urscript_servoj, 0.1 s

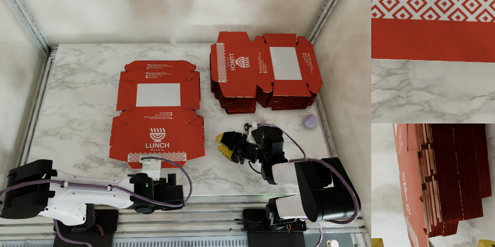R joints 9 81 9 43 -55 67, 242 -133 89, 39 88 -29, -12 -26 -96, 54. L joints -82 81 45 -49 -37 -83, 123 90 82, 60 1 -80, 2 -100 1, 93. Camera -136 0 967, 46 -1 -89, 0 -100 2
servoj([0.1531, 1.4208, 0.1631, 0.7562, -0.9595, 1.1640]) # right
rq_move(106) # right
servoj([-1.4310, 1.4116, 0.7788, -0.8592, -0.6541, -1.4555]) # left
rq_move(0) # left

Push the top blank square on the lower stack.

servoj([0.1884, 1.2196, 0.2253, 0.4301, -0.6514, 1.2508]) # right
rq_move(76) # right
servoj([-1.3048, 1.4135, 0.7772, -0.7586, -0.5286, -1.2809]) # left
